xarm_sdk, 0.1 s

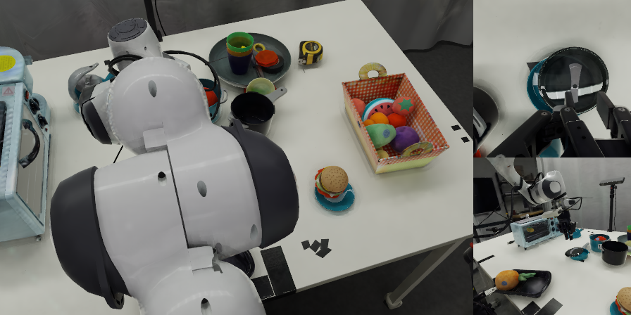R 667 -40 121, 4 -14 -99, 9 99 -13, 30. Camera 38 -3 926, 55 -16 -82, -28 -96 0
arm.set_servo_cartesian([666.6, -40.0, 121.3, -172.4, 3.1, 175.1])
arm.set_gripper_position(293)

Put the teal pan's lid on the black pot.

arm.set_servo_cartesian([671.5, -41.8, 107.5, -172.5, 4.1, 173.6])
